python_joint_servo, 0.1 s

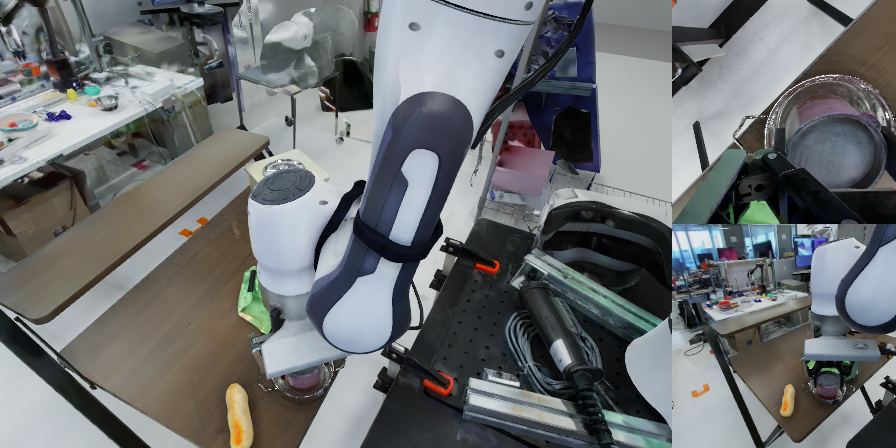R joints 22 37 1 -130 -3 166 64, 463 212 41, -3 0 -100, 62 78 -2, 66. Camera 231 478 630, 41 -64 -65, -84 -54 0
arm.servo_j([0.391, 0.640, 0.022, -2.262, -0.053, 2.897, 1.126])
arm.gripper.move(0.066)

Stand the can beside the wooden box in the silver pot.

arm.servo_j([0.403, 0.653, 0.011, -2.262, -0.058, 2.929, 1.135])
arm.gripper.move(0.025)
